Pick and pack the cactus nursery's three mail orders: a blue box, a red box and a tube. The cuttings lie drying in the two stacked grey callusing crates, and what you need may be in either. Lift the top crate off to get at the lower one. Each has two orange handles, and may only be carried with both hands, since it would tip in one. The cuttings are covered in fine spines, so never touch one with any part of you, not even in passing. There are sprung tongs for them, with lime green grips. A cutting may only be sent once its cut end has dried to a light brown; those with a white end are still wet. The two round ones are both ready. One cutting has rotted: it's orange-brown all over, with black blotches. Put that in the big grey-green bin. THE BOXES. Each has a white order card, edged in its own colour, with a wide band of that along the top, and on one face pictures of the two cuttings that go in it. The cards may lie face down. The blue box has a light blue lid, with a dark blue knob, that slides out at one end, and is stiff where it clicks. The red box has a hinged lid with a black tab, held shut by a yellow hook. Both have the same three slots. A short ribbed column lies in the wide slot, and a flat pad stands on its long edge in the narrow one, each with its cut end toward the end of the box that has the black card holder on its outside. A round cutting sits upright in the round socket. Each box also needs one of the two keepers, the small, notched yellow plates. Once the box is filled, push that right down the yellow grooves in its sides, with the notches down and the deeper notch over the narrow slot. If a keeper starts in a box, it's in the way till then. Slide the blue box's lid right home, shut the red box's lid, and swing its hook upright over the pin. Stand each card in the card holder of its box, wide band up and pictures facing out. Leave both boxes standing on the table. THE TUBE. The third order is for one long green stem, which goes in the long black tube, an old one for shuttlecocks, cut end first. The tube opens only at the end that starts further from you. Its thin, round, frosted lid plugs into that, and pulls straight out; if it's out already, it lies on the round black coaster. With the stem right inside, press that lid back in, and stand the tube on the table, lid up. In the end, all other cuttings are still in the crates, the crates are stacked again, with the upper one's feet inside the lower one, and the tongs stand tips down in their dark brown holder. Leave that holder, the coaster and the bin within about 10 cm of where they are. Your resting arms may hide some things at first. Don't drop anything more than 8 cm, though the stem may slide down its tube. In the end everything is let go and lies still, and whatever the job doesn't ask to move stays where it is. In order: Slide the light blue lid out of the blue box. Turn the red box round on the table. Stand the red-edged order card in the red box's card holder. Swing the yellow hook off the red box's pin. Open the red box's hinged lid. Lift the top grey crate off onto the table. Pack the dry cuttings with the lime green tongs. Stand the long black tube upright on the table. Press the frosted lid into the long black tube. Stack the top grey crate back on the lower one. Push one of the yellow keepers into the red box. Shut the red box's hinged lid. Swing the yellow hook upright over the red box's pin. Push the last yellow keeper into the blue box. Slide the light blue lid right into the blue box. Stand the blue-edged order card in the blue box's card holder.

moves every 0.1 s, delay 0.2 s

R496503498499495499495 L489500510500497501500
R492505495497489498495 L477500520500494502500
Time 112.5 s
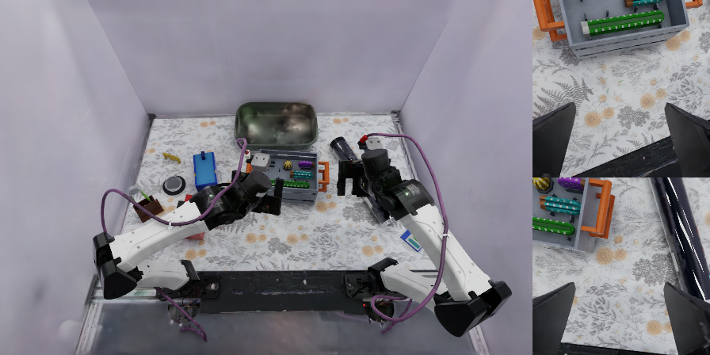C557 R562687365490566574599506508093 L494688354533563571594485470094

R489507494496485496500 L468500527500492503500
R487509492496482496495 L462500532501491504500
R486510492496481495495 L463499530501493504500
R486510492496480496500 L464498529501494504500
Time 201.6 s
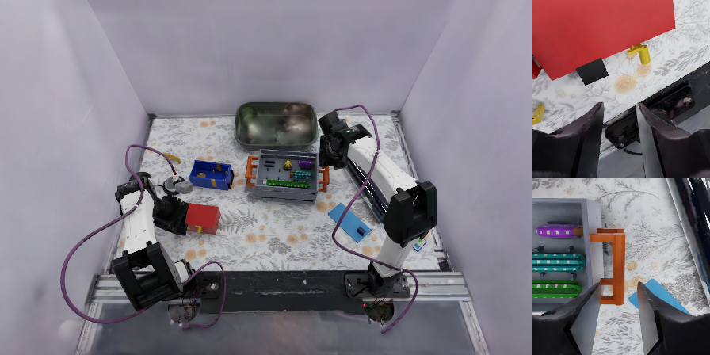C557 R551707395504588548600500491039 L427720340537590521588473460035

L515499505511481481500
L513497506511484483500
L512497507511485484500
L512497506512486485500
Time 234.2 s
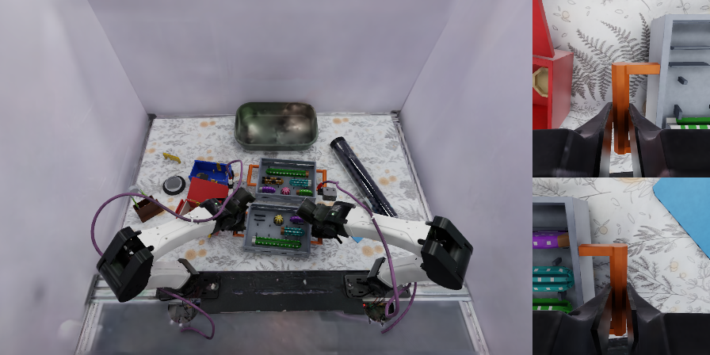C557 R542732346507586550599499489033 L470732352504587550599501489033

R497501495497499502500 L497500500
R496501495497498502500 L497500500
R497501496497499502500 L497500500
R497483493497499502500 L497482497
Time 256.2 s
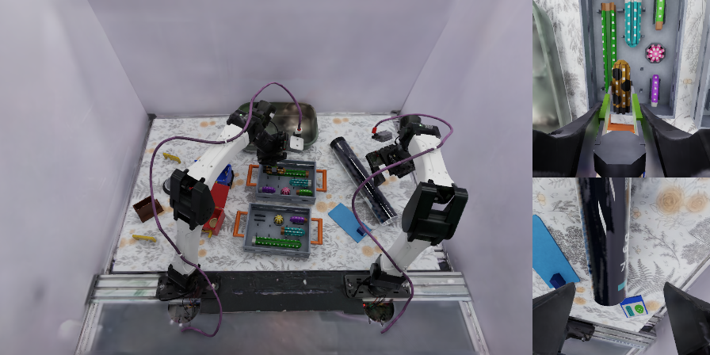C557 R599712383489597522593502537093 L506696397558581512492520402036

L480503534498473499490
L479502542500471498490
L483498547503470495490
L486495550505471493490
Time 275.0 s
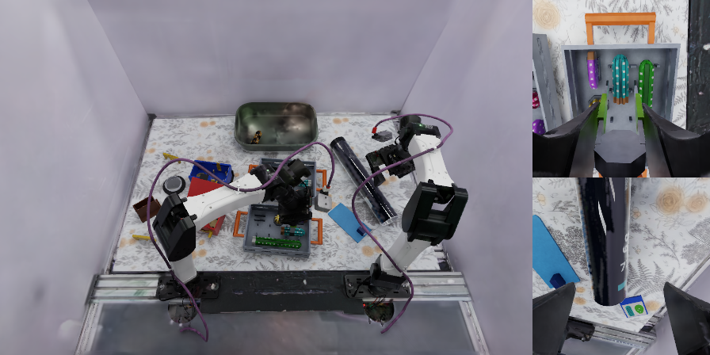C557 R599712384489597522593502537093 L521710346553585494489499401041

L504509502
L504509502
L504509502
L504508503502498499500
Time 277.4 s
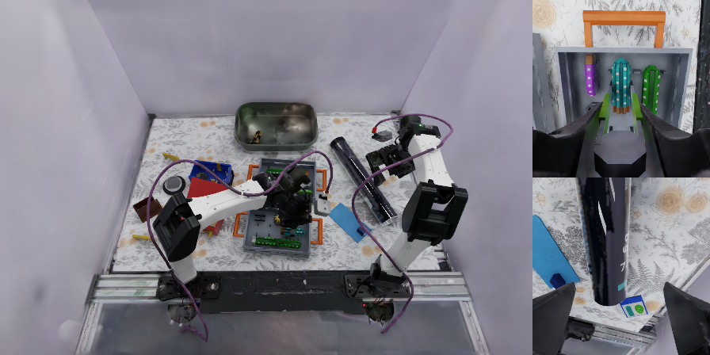C557 R599712384489597522593502537093 L522717347553585496492501400035

L500500500500500500492
L500489500
L500479500
L500464500
L501450500
L499443506499495500490
L493446508497491503490
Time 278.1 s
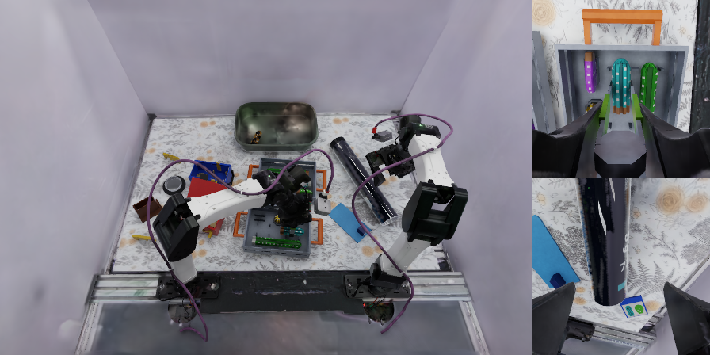C557 R599712384489597522593502537093 L522711347553585496492501400035

L485460513494483507490
L480474516492478510490
L474485520491473511490
L471487522491471511490
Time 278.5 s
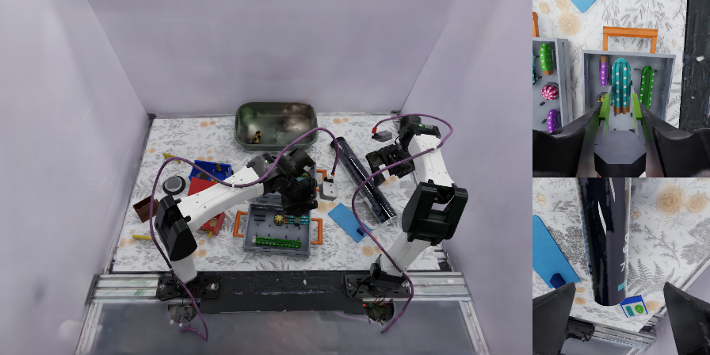C557 R599712384489597522593502537093 L523695349554584501501501400035

L472486522492470509490
L474485522493470508490
L475489521493470507490
L475493521493469507490
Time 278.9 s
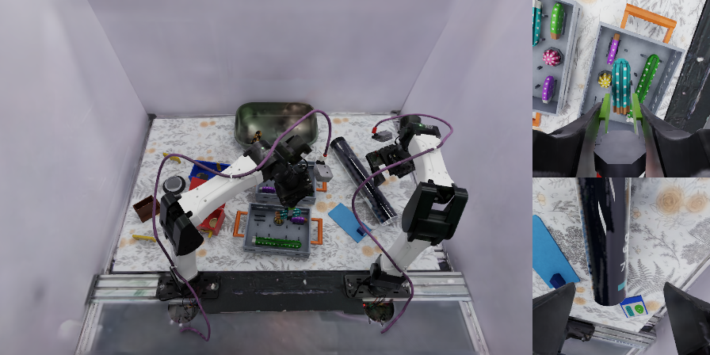C557 R599712384489597522593502537093 L516691356546588508527495404035

L475497521493469506490
L476497522494469506490
L476498523495469505490
L477497523496469505490
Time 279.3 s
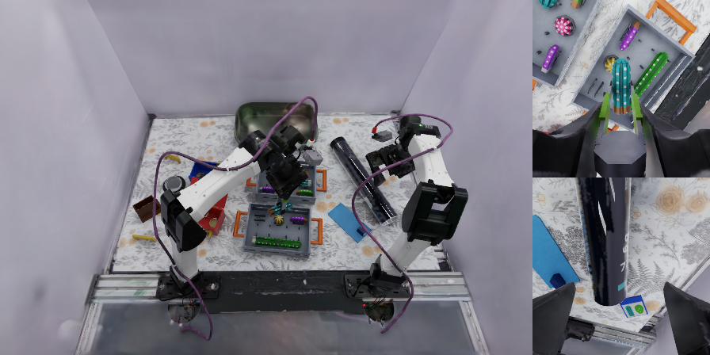C557 R599712384489597522593502537093 L510691361538591515552492415035

L476498523497469504490
L476497523497469504490
L476497523498468503490
L476497523498468503490
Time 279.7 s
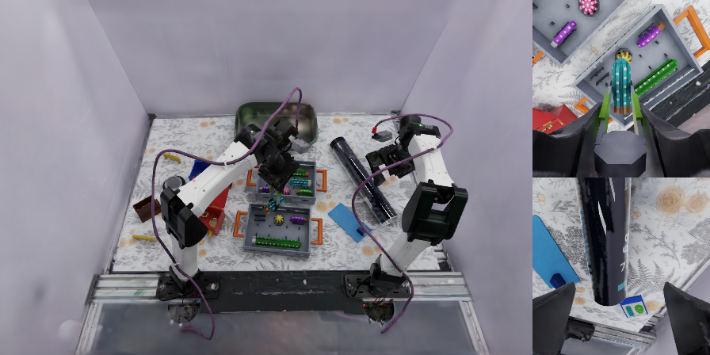C557 R599712384489597522593502537093 L504691366530593521574491433035

L475497522499468503490
L475497522499468503490
L474497523499468503490
L474497523500468503490
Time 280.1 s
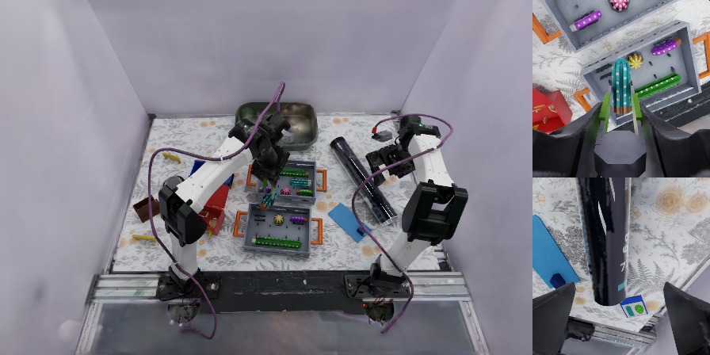C557 R599712384489597522593502537093 L498691371522594526590492456035

L473497523500468503490
L472497522500468503490
L472496522501468502490
L471496522502468502490
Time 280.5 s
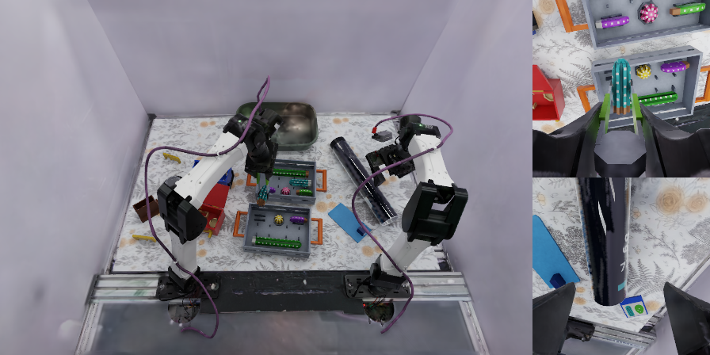C557 R599712384489597522593502537093 L492691377512595530598493483035

L470496521502468503490
L469496521502468503490
L468496521502468503490
L467496521503468503490
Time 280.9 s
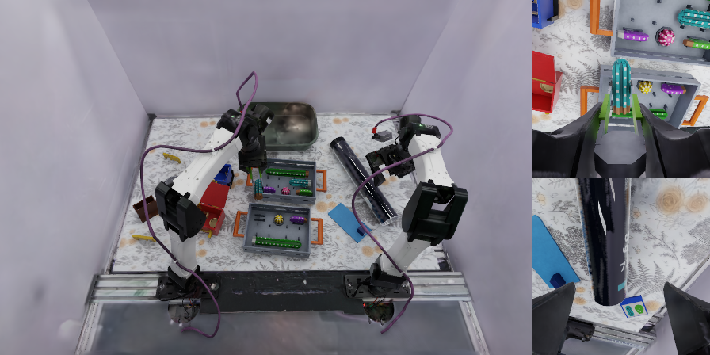C557 R599712384489597522593502537093 L485691382503594533599493511035

L466496520503468503490
L466495519504468503490
L465495519504469503490
L464495519505468504490
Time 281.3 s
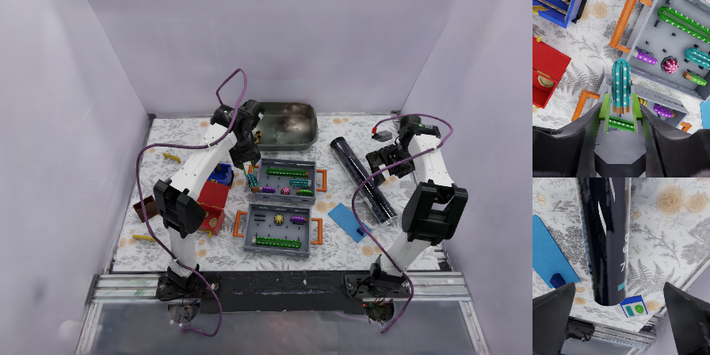C557 R599712384489597522593502537093 L478691387493594534592493538035

L462495519505468504490
L461495518506468504490
L460496517506469504490
L459497516506469505490
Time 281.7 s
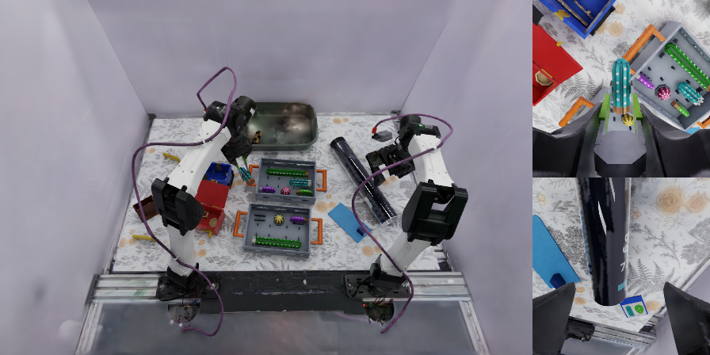C557 R599712384489597522593502537093 L470691391483592535578491562035

L458499516506469506490
L457502515505468506490
L456506515504468507490
L455508514504468507490
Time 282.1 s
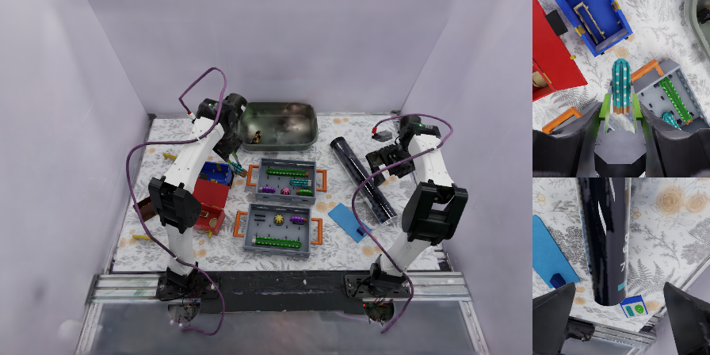C557 R599712384489597522593502537093 L462691396472590533558488580035

L455509512504470508490
L458507510504473508490
L462507506503476508490
L469511504499482508490
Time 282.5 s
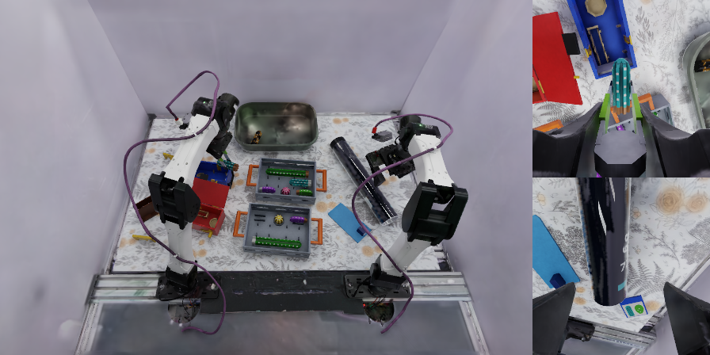C557 R599712384489597522593502537093 L453694400462588528535485593035

L474514502496486508490
L478515501494490508490
L480512501495492508490
L481506501496493508490
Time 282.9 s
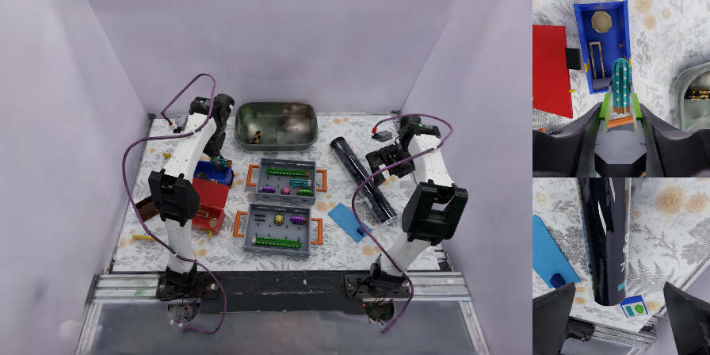C557 R599712384489597522593502537093 L448698402456587522522486597035

L481502501497494507490
L481501502497494507490
L481501500497495507490
L482499499497496507490
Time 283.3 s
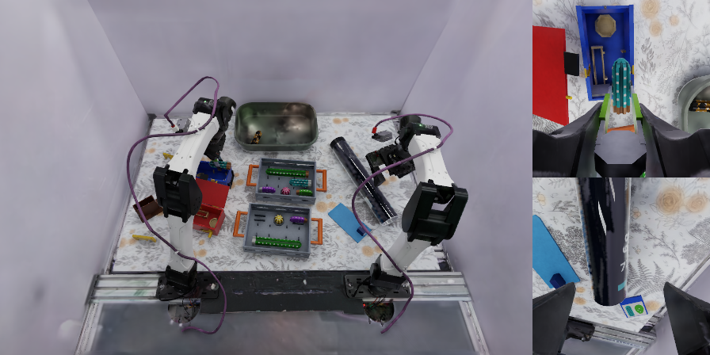C557 R599712384489597522593502537093 L448701403454587519519488598035

L483497498498497506490
L484496497498497506490
L484495498498497506490
L485495498498497506490
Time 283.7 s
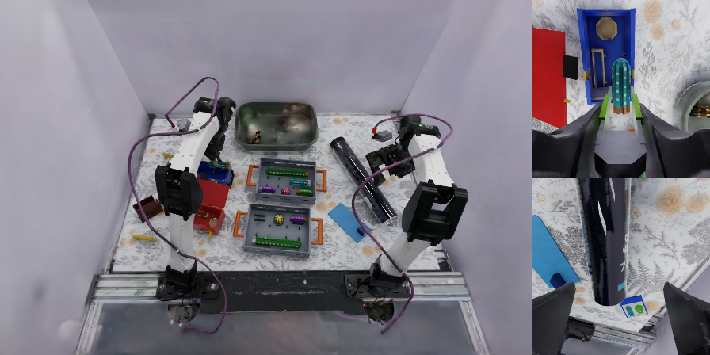C557 R599712384489597522593502537093 L447702404453587518517489598035

L485495498498498506490
L486497497498498505490
L490498496498499504490
L495499498
hold
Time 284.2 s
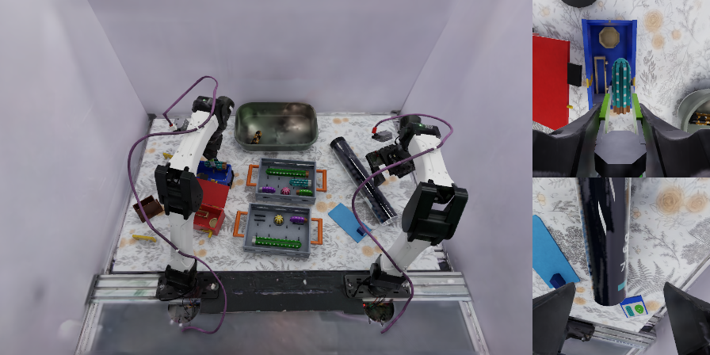C557 R599712384489597522593502537093 L443701403449585515515491598035

hold
L502501501
L502500500
L502500500
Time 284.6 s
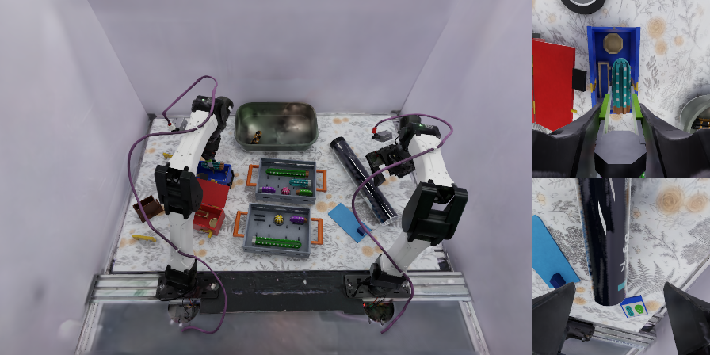C557 R599712384489597522593502537093 L443701403448584515515492598035

L502500500
L502500500
L502500500
L502500500
L502500500
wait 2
L503503501
L504505502
L505507502
L504510501
L503513501
L503515500
L503515500
L503513500
L503512500
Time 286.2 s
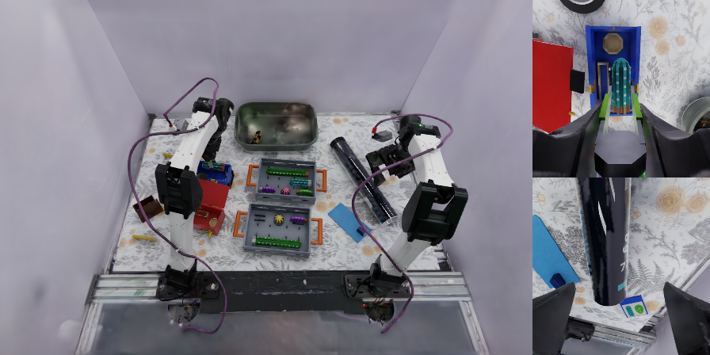C557 R599712384489597522593502537093 L443704403448584514515493599035

L503511499
L503509499
L502508499
L502506499
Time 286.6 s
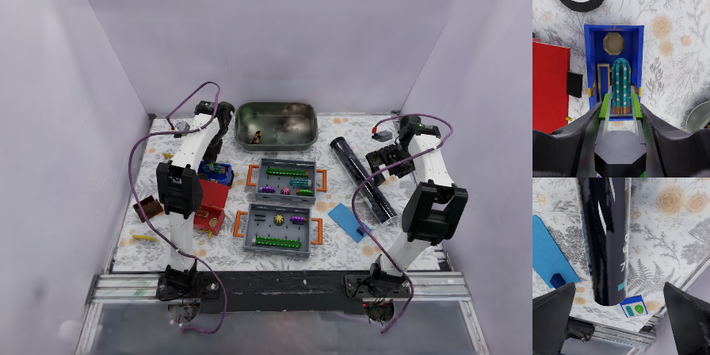C557 R599712384489597522593502537093 L443708403447584513515495599035

L503504499
L502503499
L502502499503499499490
L502502499503499499490
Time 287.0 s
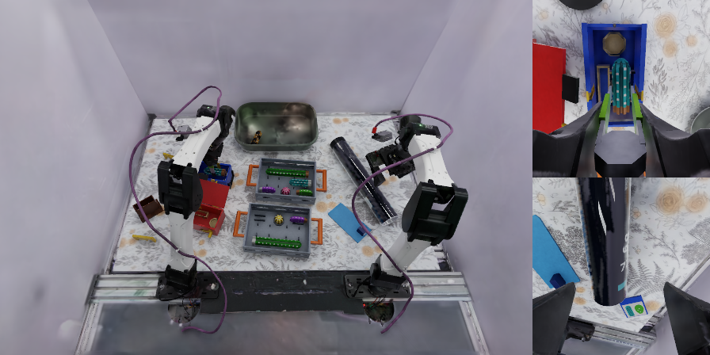C557 R599712384489597522593502537093 L443712404447584513515495599035

L502502498503499499490
L502499498503499499490
L502496498503500499490
L502492498504500499490
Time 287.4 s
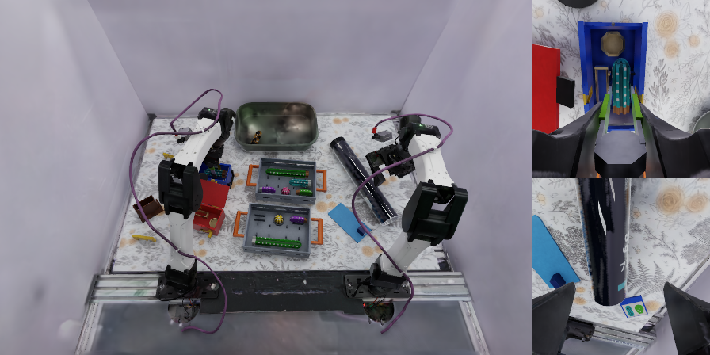C557 R599712384489597522593502537093 L443715404447584512515495599035

L502492497503500499490
L502492496
L502490497503500499490
L502491497
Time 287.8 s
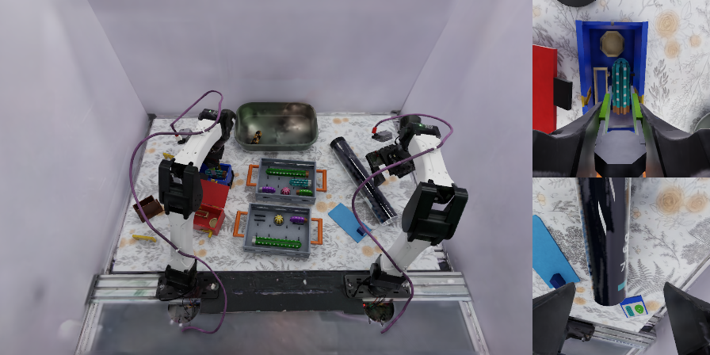C557 R599712384489597522593502537093 L443716404447584513515494599035

L501493498
L500498499
L500502499
L500504499
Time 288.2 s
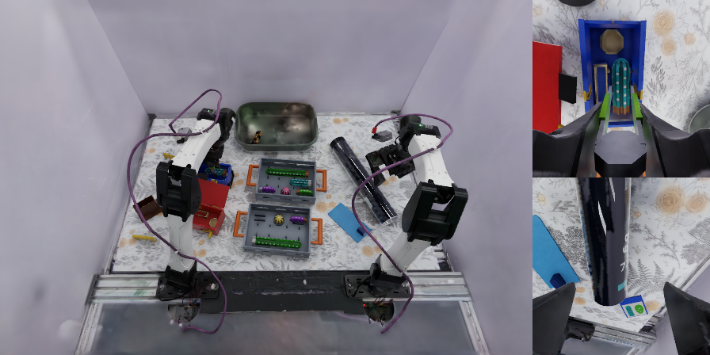C557 R599712384489597522593502537093 L444712404448584516515491598035

L500504499
L500503500
L500503500
L500502501
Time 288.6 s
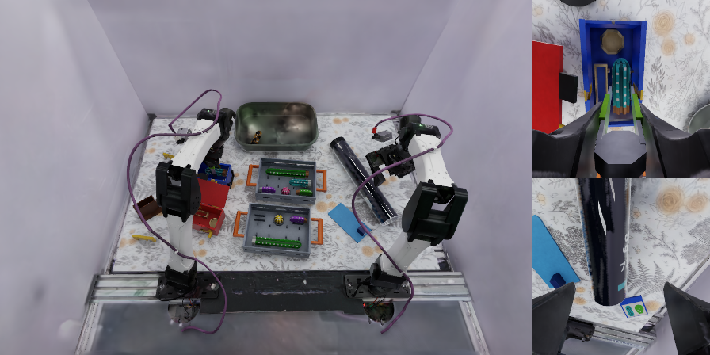C557 R599712384489597522593502537093 L443713403448584515515491599035

L500502501
L500502501
L500502501
L500502501
L500502501
L500502501
L500502501
hold
L500502500
hold
L500505501
L501508500
L501508500
L501510499
L501511499
L501511498
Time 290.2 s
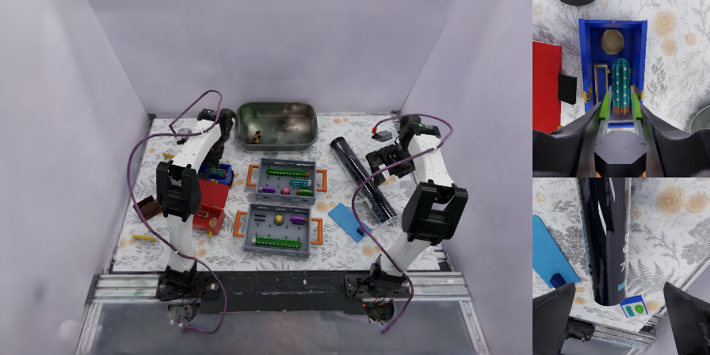C557 R599712384489597522593502537093 L443714404448584515515491599035

L501511499
L501512499
L501510499
L501508499
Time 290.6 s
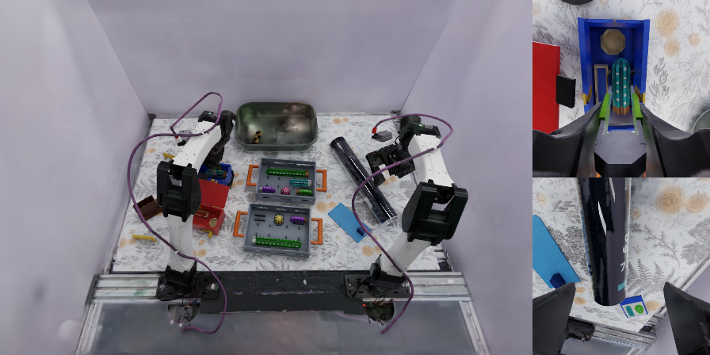C557 R599712384489597522593502537093 L443716403448584515515492599035

L501505499
L501504499
L501504498
L501504497
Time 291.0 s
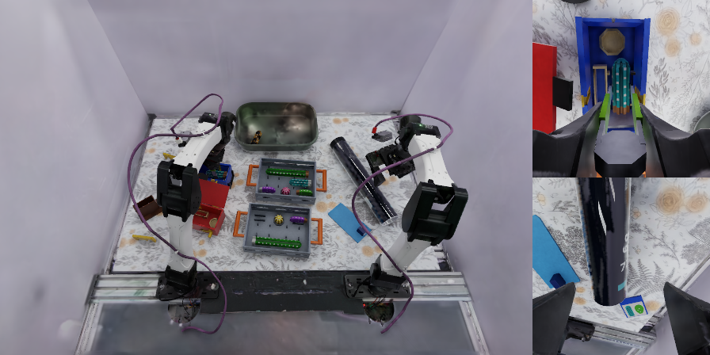C557 R599712384489597522593502537093 L444717404448584515515491599035

L501504497
L501502498
hold
hold
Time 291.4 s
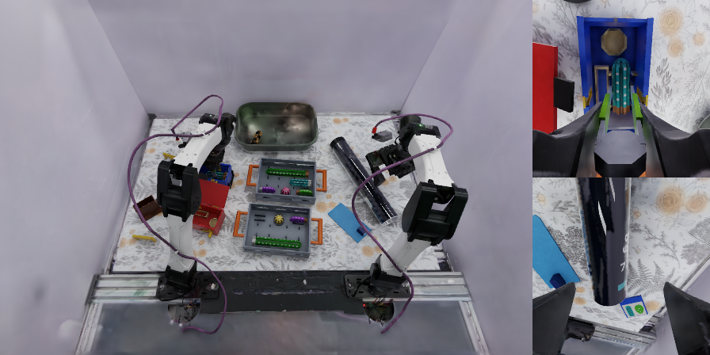C557 R599712384489597522593502537093 L444718403448584514515493599035

hold
hold
L500499500501500500507
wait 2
L500498500
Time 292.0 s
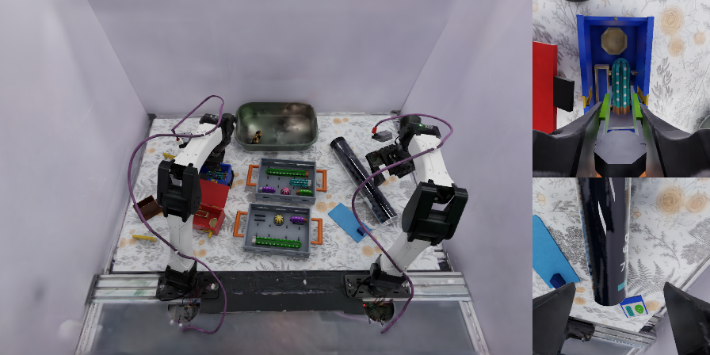C557 R599712384489597522593502537093 L444719403448584514515493599035

L500497500
L500498500501501500509
L500497500
L500497500
L500496500
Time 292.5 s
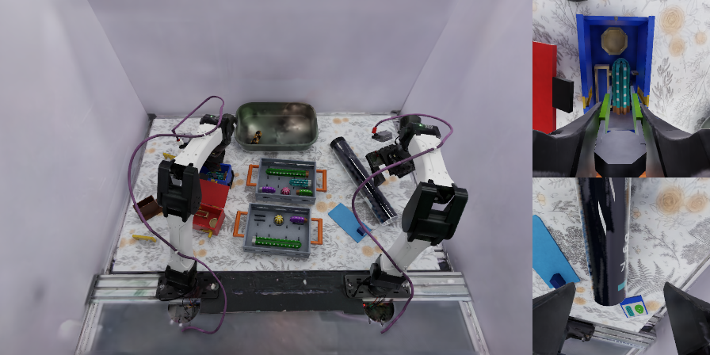C557 R599712384489597522593502537093 L444719403448584514515493599036

L500496500
L500496500
L500496500
L499496500
L499496500
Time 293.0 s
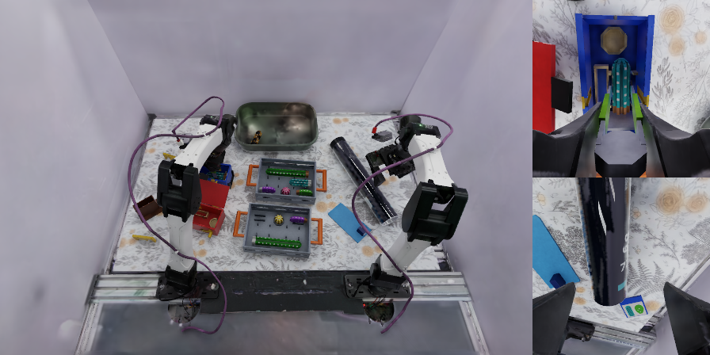C557 R599712384489597522593502537093 L444719403448584515515492599036

L499498500
hold
hold
hold
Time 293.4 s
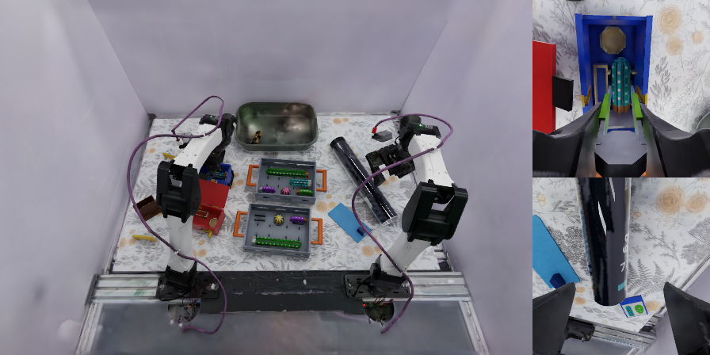C557 R599712384489597522593502537093 L444718403448584516515491598036

hold
hold
hold
hold
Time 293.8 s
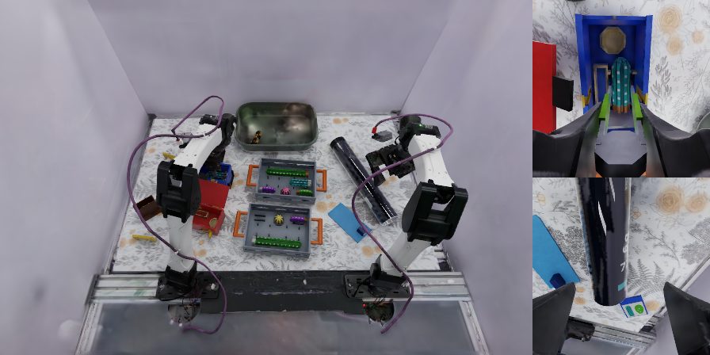C557 R599712384489597522593502537093 L444718403448584516516491598036

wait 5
L500494500
L500488500
L500478501
L500468502
L500459501
L500457498
L499471497
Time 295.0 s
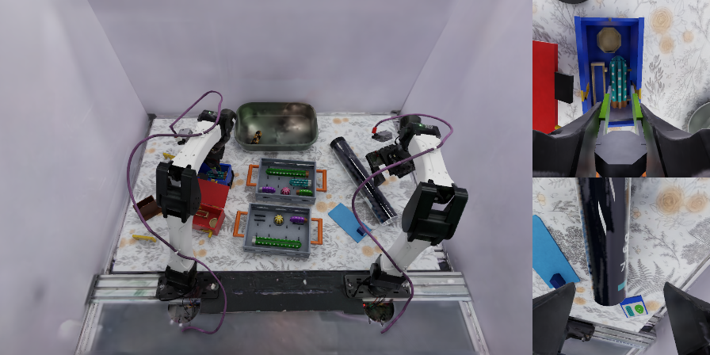C557 R599712384489597522593502537093 L444710404449584518516489598036

L499489497496499501500
L498507495493499502500
L499513495493499502500
L500510499495499501500
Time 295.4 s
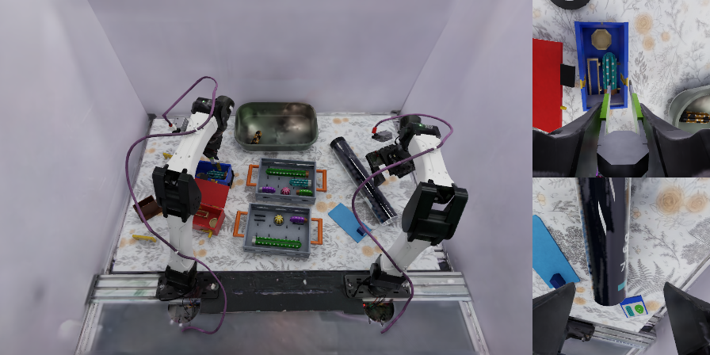C557 R599712384489597522593502537093 L444700404449584520516487598036

L500507501497499501500
L500506502
L500504502
L500501501
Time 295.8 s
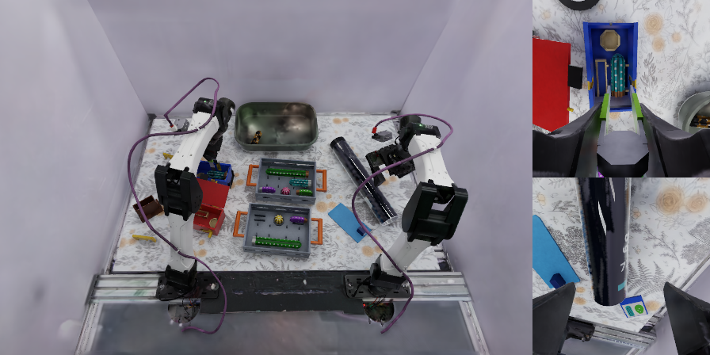C557 R599712384489597522593502537093 L444702404448584516516491598036

hold
hold
hold
hold
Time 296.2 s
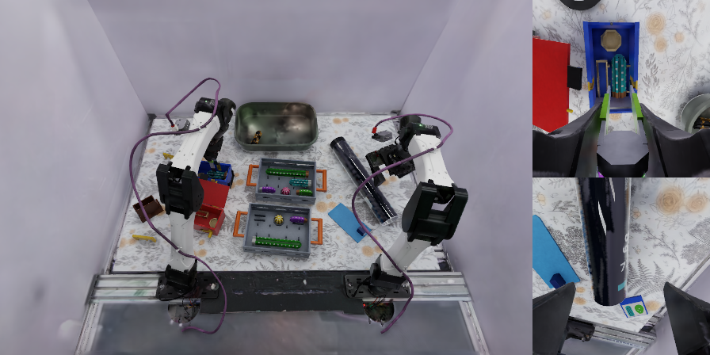C557 R599712384489597522593502537093 L444703404448584515516492598036

hold
L506488498503505497500
L512475495505510495500
L521471495505518492500
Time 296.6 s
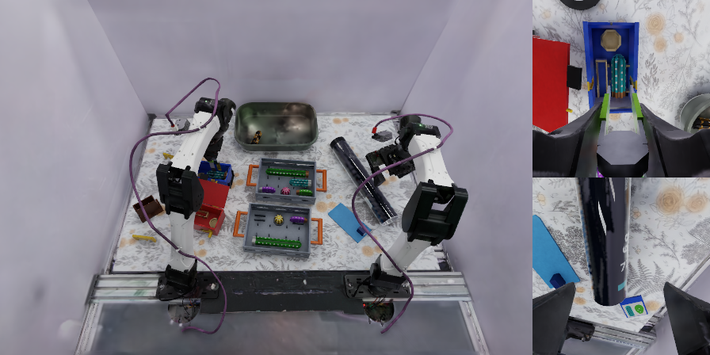C557 R599712384489597522593502537093 L444703404448584515515492598036

L530466493504524490500
L535468493503529490500
L537473494501531491500
L537479496500532492500
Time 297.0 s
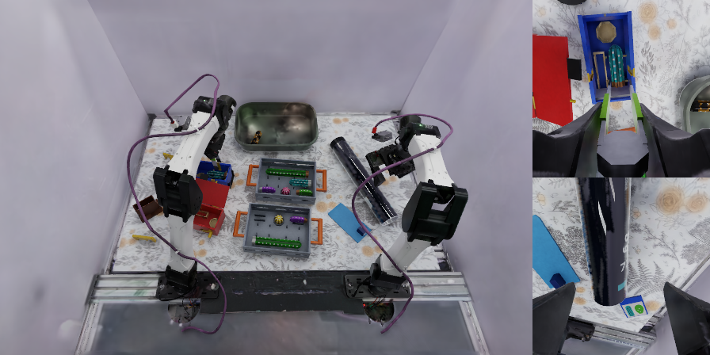C557 R599712384489597522593502537093 L449697402455586524529489595036

L537480497500533492500
L536482497500533492500
L536482497500533492500
L536483497500533492500
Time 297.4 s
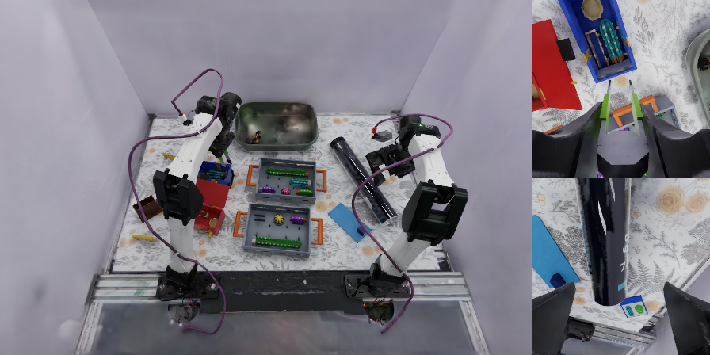C557 R599712384489597522593502537093 L457695401466589530552492585036

L536484497501533493500
L536487497500534493500
L536490497500534494500
L536490498500534494500
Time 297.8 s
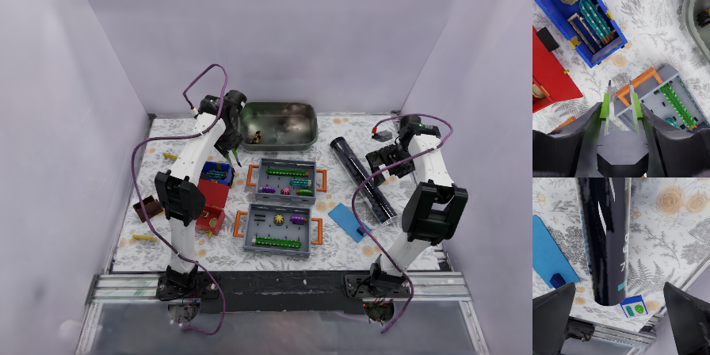C557 R599712384489597522593502537093 L465694399478592533573493568036

L536493499501534494500
L536496499500534495500
L536500499500534495500
L536500500501535495500
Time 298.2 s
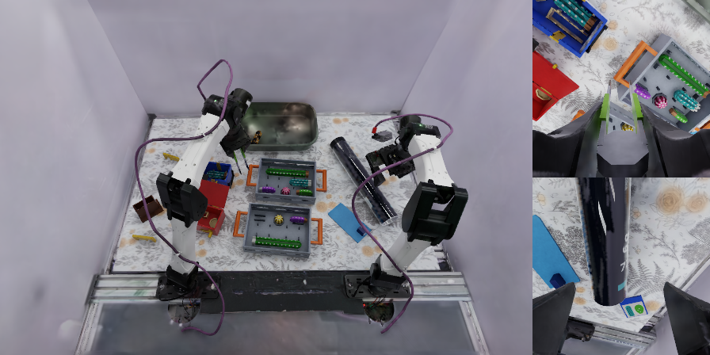C557 R599712384489597522593502537093 L472691398490593536588491546036

L536500499501535495500
L536499500502535495500
L536499501503535494500
L536499501503535494500
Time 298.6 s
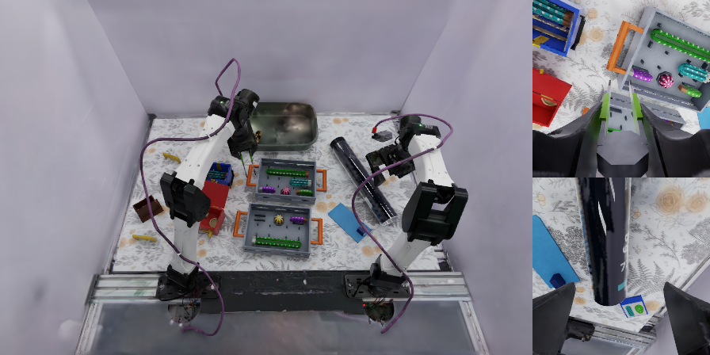C557 R599712384489597522593502537093 L479692396501594535597491521036

L536498500504535494500
L536497500505534493500
L536497500505535493500
L536496500506535493500
